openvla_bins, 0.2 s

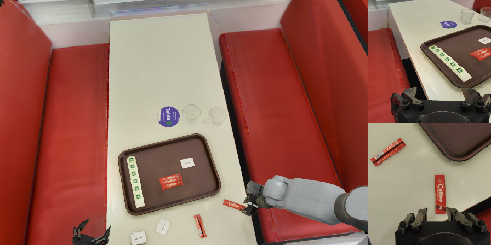R 241 342 1234, -20 42 89, 34 -82 46, 38. L -319 380 1151, 24 -38 89, 96 24 -15, 89. Camera 1308, -1 -50 -87

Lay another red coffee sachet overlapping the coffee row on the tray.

129 126 131 128 128 128 113 128 128 128 128 128 128 255
